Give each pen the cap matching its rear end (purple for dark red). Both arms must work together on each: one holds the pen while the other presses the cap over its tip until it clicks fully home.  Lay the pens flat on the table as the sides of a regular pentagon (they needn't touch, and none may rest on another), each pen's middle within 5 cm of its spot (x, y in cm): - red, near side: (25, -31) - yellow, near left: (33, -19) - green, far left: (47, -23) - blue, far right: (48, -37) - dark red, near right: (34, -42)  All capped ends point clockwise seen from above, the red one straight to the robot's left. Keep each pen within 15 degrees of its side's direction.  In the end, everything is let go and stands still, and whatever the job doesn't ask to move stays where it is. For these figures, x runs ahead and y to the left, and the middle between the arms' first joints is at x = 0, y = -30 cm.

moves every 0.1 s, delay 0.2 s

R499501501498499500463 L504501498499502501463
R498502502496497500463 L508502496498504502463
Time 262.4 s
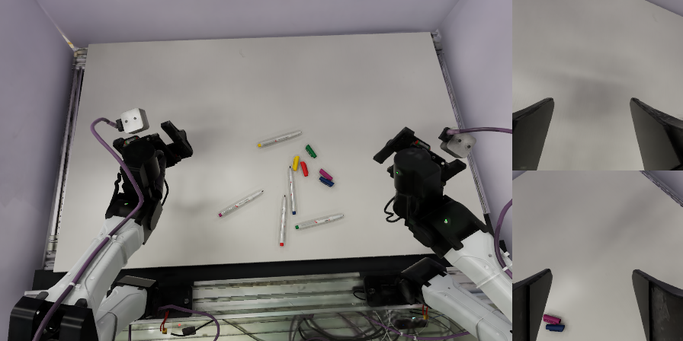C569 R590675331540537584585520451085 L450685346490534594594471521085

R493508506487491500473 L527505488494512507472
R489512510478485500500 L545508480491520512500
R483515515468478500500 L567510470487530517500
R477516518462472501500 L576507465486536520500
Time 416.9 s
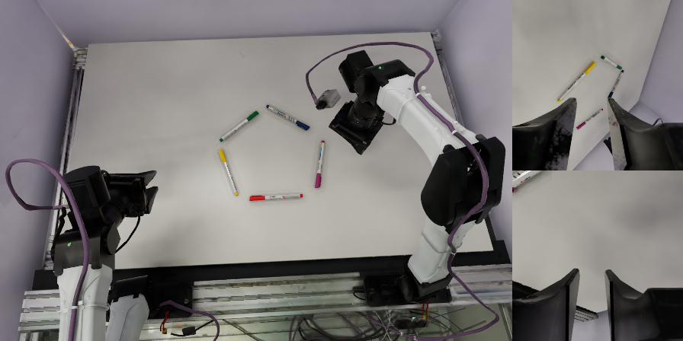C569 R571698347501600500560500580026 L446681317502572569504431572036

R499502500
R499502501
R499502501
R499502501
R499502501
R499502501
R500502501
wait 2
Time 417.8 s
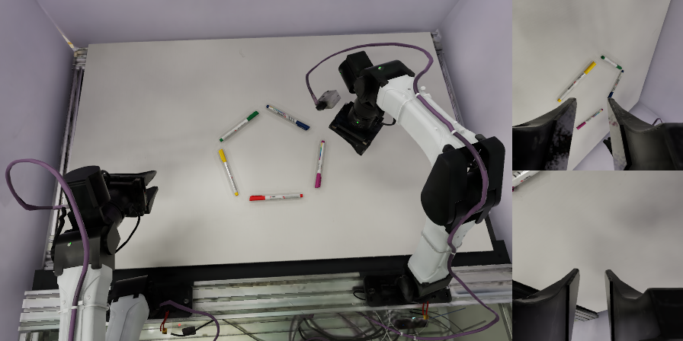C569 R571699347501600499560500580026 L446681317502572569504431572036

hold
hold
hold
hold
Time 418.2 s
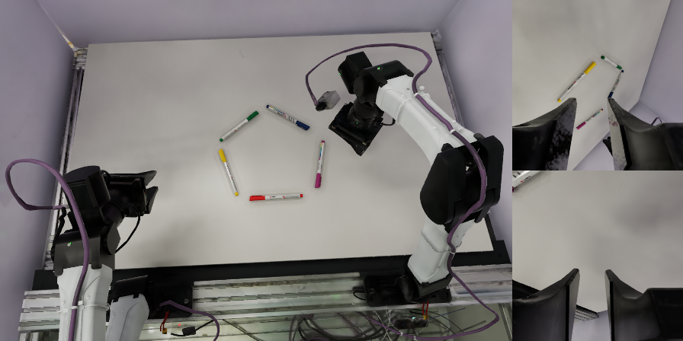C569 R571699347501600498560501580026 L446681317502572569504431572036

hold
hold
hold
hold
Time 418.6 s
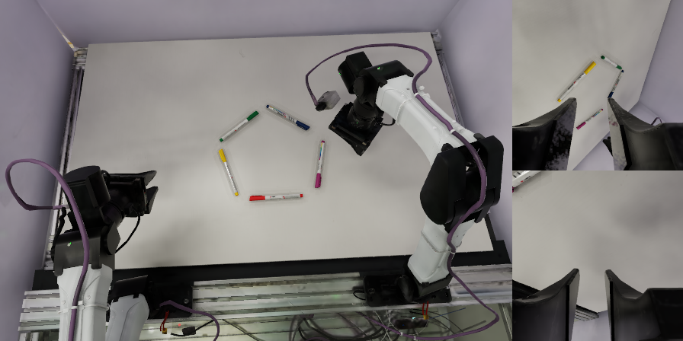C569 R571699347501600498560501580026 L446681317502572569504431572036

hold
hold
hold
hold
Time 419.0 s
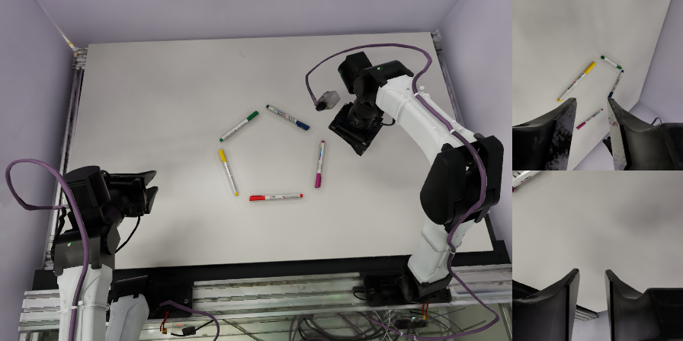C569 R571699347501600498560501580026 L446681317502572569504431572036

hold
hold
hold
hold
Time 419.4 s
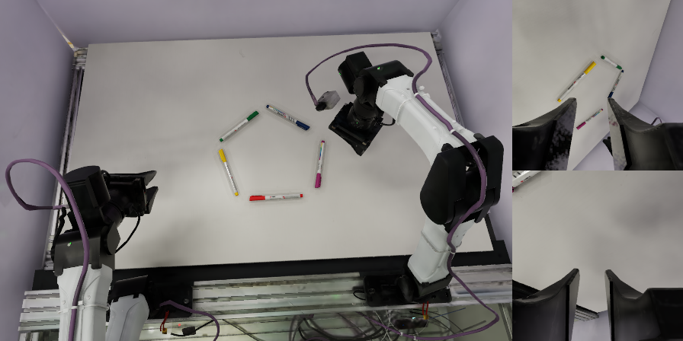C569 R571699347501600498560501580026 L446681317502572569504431572036

done
